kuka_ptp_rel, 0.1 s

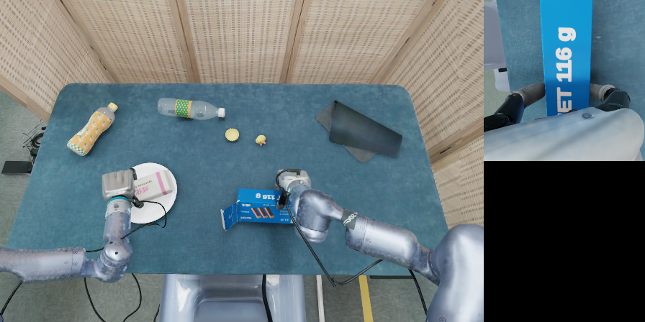R joints 55 -89 46 -94 36 67 -101, 383 -126 85, -43 23 -87, 90 -2 -44, 45, tips 6 92 121, -4 129 144, -12 76 84, -30 80 77, -49 79 77. L joints -44 -92 -20 -95 8 78 61, 392 313 41, 8 -23 -97, 90 43 -3, 74, tips 7 77 130, 18 141 142, 24 86 75, 38 85 65, 53 88 52. Camera 197 -29 835, 37 2 -93, 6 -100 0

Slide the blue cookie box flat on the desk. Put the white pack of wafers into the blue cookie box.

R: PTP_REL {A1 2.22, A2 -0.09, A3 0.88, A4 8.08, A5 8.82, A6 -1.71, A7 -8.96}
R: GRIP(29.8)
L: GRIP(54.8)
